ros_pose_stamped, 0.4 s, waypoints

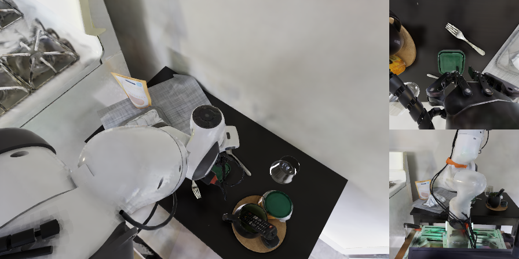R 501 -41 74, 8 0 -100, -2 100 0, 32. Camera 232 -205 912, 35 29 -89, 64 -77 -1
pose: {position: {x: 0.5014, y: -0.0412, z: 0.0736}, orientation: {x: -0.010, y: 0.999, z: -0.002, w: 0.042}}
gripper: {position: 0.0318}

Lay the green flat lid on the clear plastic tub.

pose: {position: {x: 0.4962, y: -0.0418, z: 0.1382}, orientation: {x: -0.016, y: 0.999, z: -0.001, w: 0.032}}
